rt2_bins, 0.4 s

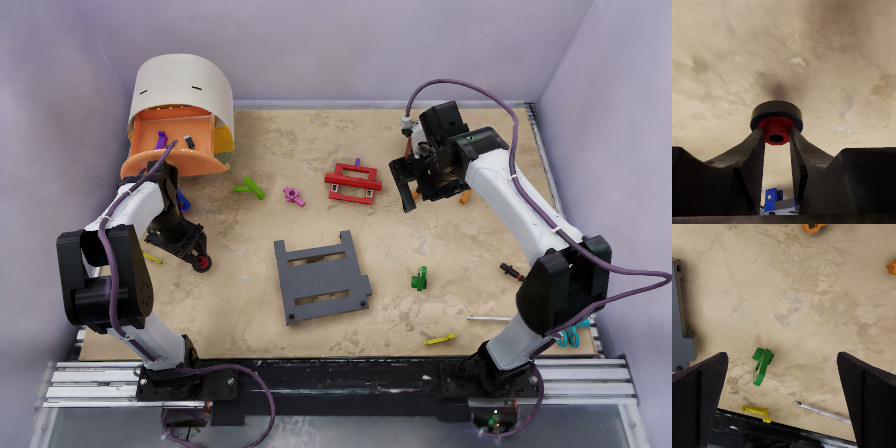R 336 -182 181, 38 13 -92, 36 -93 1, 90. L 261 318 54, -1 4 -100, 89 -46 -3, 21. Camera -162 13 966, 49 -1 -87, -1 -100 0

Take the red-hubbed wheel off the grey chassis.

0 128 128 128 128 128 128 0 128 128 128 128 128 128 255
